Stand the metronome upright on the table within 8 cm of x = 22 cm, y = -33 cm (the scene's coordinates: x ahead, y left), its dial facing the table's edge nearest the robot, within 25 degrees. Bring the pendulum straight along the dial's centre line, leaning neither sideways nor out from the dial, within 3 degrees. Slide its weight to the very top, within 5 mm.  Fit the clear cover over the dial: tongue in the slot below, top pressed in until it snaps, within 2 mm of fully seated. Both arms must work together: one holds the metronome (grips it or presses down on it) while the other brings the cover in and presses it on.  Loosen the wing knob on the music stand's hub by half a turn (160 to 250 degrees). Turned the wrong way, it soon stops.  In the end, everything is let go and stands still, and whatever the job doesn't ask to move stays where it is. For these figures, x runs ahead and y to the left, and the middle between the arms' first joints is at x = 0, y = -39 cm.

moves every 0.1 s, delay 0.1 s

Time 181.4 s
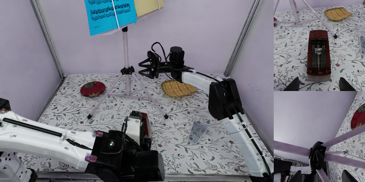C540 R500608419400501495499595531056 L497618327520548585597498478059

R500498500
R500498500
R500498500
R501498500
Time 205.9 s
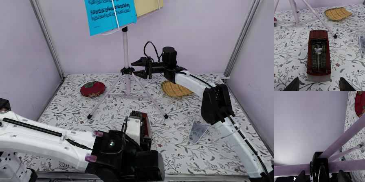C540 R490608418400501495501600493045 L497618327520548585597498478059

hold
hold
hold
hold
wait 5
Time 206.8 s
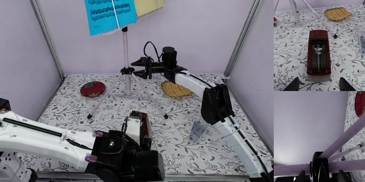C540 R490608418400501495501600493045 L497618327520548585597498478059

hold
hold
hold
hold
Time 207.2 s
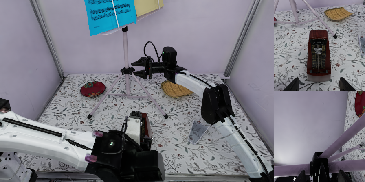C540 R490608418400501495501600493045 L497618327520548585597498478059

hold
hold
hold
hold
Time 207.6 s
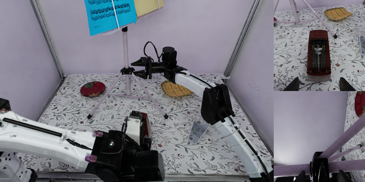C540 R490608418400501495501600493045 L497618327520548585597498478059

R500501500500500500495
R500500500500500500495
R500500500500500500494
R500499500501500500494
R500499500501500500494
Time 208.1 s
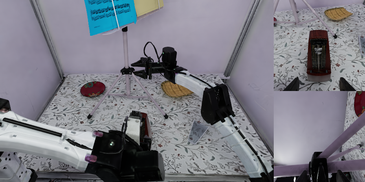C540 R490608418400501495501600493039 L497618327520548585597498478059

R500499500500500500494
R500499500501500500494
R500498500501500500494
R500498500501500500494
